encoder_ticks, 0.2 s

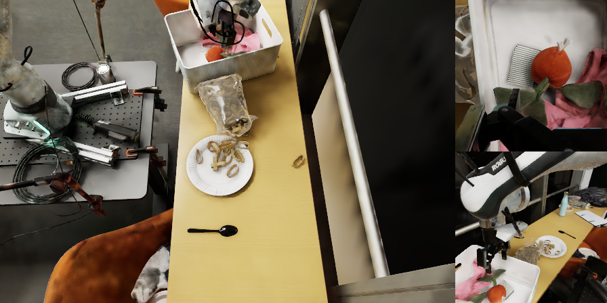R joints 15 30 5 -96 14 118 -6, 586 261 191, -22 20 -96, -29 92 25, 88. Camera 618 -590 956, 0 46 -89, 100 0 0
2220,2395,2099,955,2207,3392,1975,88

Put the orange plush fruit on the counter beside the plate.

2220,2425,2103,997,2218,3383,1986,88
